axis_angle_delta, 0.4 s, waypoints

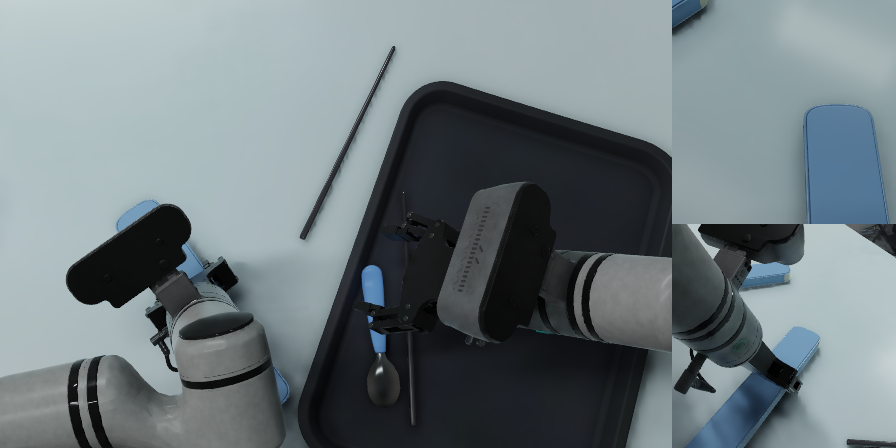R 285 -28 143, 29 61 -74, 90 -43 1, 64. L 313 160 19, 36 22 -91, 51 -86 0, 50. Camera 155 27 826, 25 -3 -97, -10 -99 0

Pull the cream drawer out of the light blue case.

right position: 0.1 0.2 -0.2; rotation: -0.48 -0.81 0.33 0.1
left position: 0.0 -0.1 1.1; rotation: 0.63 0.78 0.03 0.1; gripper: 0.8
